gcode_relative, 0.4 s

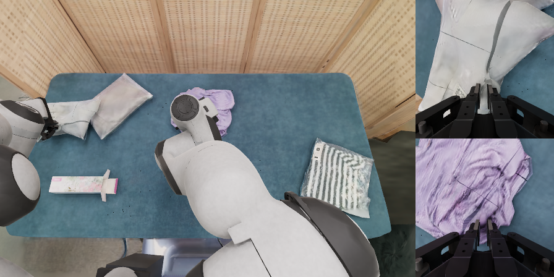R 568 68 73, 26 2 -97, -77 -60 -21, 10. L 528 600 85, 29 3 -96, -85 -45 -27, 10. Camera 225 -13 873, 36 3 -93, 8 -100 0

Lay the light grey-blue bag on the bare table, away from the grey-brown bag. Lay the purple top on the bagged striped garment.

T1 G91 G1 X0.3 Y-37.0 Z54.5 A-1.0 B8.1 C2.2 S0.0
T2 G91 G1 X-6.4 Y-15.6 Z55.1 A-1.2 B9.7 C1.0 S0.2
